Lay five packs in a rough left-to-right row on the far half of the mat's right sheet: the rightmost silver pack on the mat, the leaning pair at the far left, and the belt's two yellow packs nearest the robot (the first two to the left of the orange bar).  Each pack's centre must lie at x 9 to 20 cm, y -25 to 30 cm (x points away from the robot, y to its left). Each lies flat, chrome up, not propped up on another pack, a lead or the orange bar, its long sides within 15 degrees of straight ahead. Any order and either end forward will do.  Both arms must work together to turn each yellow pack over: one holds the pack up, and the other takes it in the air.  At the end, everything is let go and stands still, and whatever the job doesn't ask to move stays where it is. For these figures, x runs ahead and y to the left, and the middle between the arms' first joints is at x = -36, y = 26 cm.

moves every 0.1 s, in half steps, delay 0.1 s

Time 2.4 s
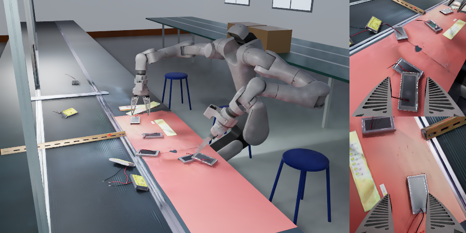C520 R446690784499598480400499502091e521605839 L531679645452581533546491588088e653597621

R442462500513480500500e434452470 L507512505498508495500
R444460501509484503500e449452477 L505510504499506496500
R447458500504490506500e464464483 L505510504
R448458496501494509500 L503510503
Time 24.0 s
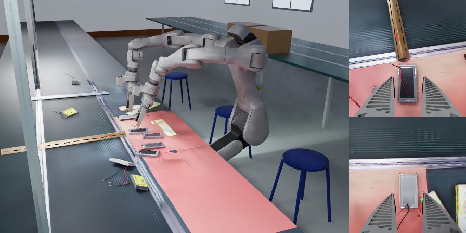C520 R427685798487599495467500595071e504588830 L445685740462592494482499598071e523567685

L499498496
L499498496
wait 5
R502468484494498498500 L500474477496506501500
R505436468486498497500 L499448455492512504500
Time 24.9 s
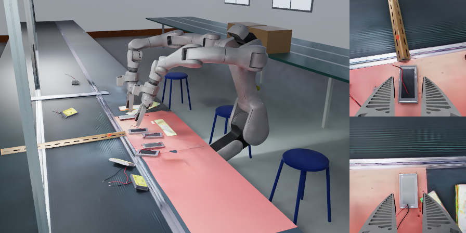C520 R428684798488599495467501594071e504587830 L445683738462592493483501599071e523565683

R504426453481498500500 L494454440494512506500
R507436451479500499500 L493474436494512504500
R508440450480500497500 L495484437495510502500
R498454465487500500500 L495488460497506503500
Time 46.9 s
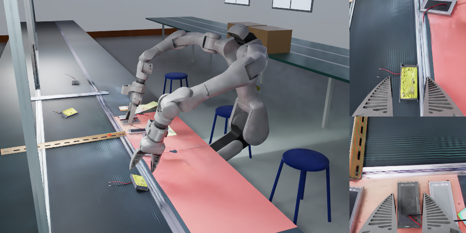C520 R429694776469595489469501595071e512589836 L463684598465592520591528530085e565568606

R499466497
R499470497 L499500504
R500476500 L497500503
R501480498
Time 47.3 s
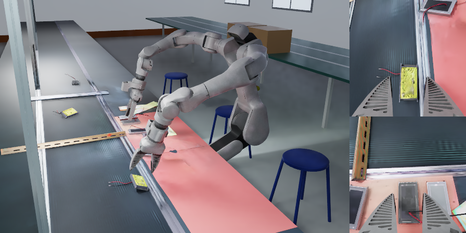C520 R429689776469595489469501595071e512588836 L463684598465592520591528530085e565568606

R501482498e503484503
R501484498e501484503
R488472491
R494480494
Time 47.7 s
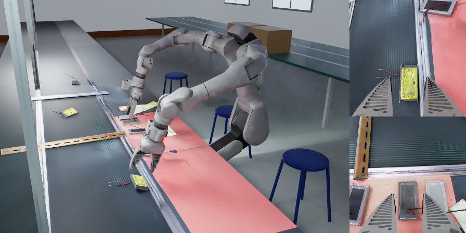C520 R429686776469595489469501595071e512586837 L463684598465592520591528530085e565568606

R501486498
R503492499
R501494498
R501496498
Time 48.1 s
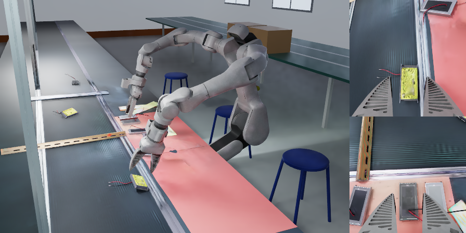C520 R429685776469595489469501595071e512585837 L463684598465592520591528530085e565568606

hold
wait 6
L497520501
L493540502498502499500
L495546502
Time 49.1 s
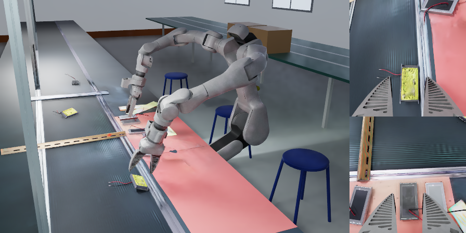C520 R429685775470595489469501595071e512585836 L462687598465591520591529530085e563569607

L495540502
L496532501501502498489
L496526501501502498489
L499518502500502500488
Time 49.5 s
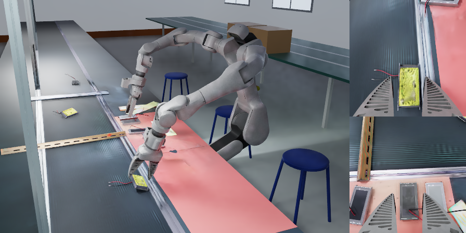C520 R429685775470595489469501595071e512585836 L460694598466592520592528529073e559573608

L501512503500500500494
L501506498500500500473
L503504499501500498476
L503502499500500500489
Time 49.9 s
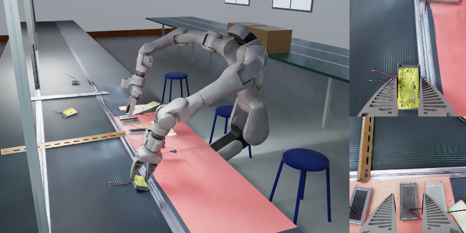C520 R429685775470595489469501595071e512585836 L460695598465592520592528529054e558574609

L502502501500500500489
L503502499500500500489
L505490498
L506478500
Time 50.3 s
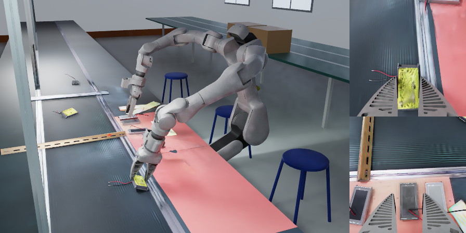C520 R429685775470595489469501595071e512585836 L460695599465591521592528529054e559573608

L511448500
L515428499
L506446496
L498478493
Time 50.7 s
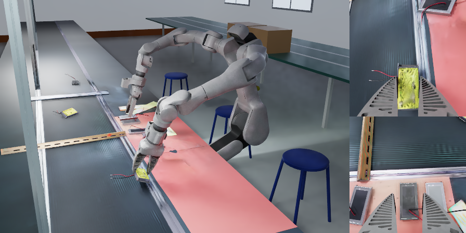C520 R429685775470595489469501595071e512585836 L462685600465591521592528529054e563569607

L502498494
L502500494
L501500496
hold
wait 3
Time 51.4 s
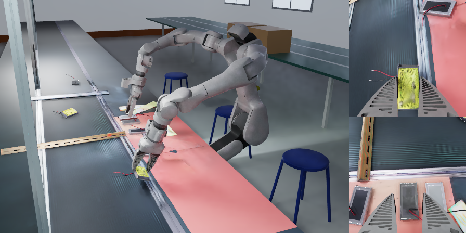C520 R429685775470595489469501595071e512585837 L462684599465591521592528529054e564567606

R502476490494500500500 L500476506508494496490
R505450481490498498500 L498452512515490495490
R506440472482496496500 L488438517521484495490
R505442470479494494500 L488440521527480495490
R508448467477494494500 L488446528530478494490
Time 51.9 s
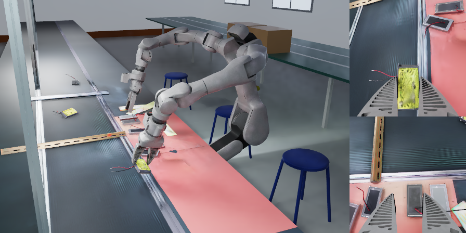C520 R430674770473593477466513593071e513584837 L462674603467589531589518542054e564566607

R510452461477494494500 L488450532528478493490
R509460457477496494505 L488458540529478491490
R509464452477496494505 L486460544531478492490
R513472445477494494500 L485466548530480494490
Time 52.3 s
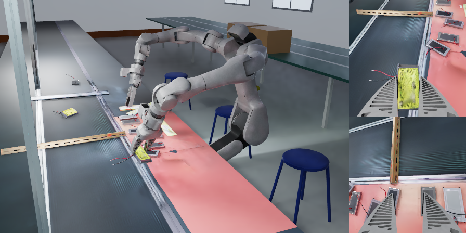C520 R432665760478589460464530588074e513583837 L459664610465583544581503558054e562565608

R514478443477494494500 L488474551532482495490
R513484445477494492500 L487478555532484495490
R512484445479494493500 L487482555532482495490
R512486445479494494505 L488482557534482495490
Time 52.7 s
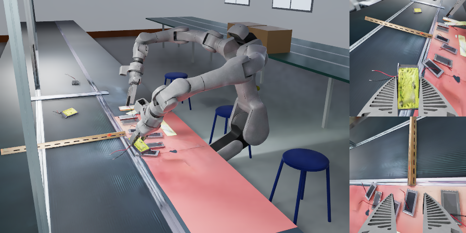C520 R436659747485582444462547579075e512583836 L456658621461572557573485567054e562566608

R510486444479494494505 L489484553534482493490
R509486446479494494505 L490484552532484493490
R510486444477494494500 L487482553532484495490
R510486444477496494500 L487482555534486495490
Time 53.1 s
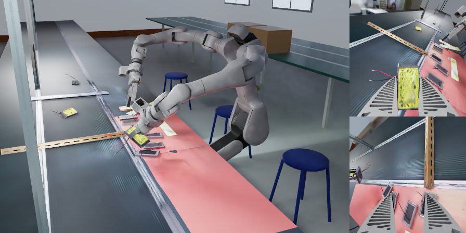C520 R439654735492571430461562568080e510583835 L453653633456558568563466570054e563570607

R510488444479496494500 L489484553536486494490
R510486442479494494500 L488486555536486494490
R511484440477494494500 L488486555534486495490
R510486442477494494506 L489486553534488495490
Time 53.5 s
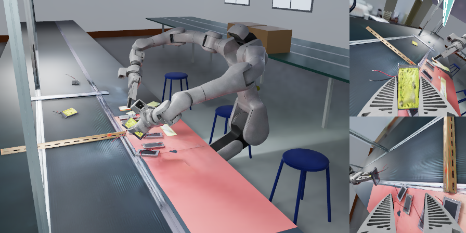C520 R441649722498558419462575554080e507585833 L450648644450541576555447565054e564574606

R512488443479494494506 L491484554536488494490
R512488443479494494505 L491484554536490494490e510542495
R513486441477494494500 L491486554536492494490e505544498
R512488443477494494500 L495498554538492490490
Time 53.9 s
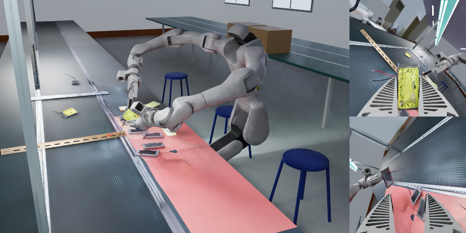C520 R444645710504544410463584539086e503587829 L447643654445522581549430552054e565580605

R511488447477494494500 L494494553537492492490
R511490453477494492500 L490486550536492494490
R509492457477494492500 L490490545536492494490
R507500475487498495500 L494496528521496495490
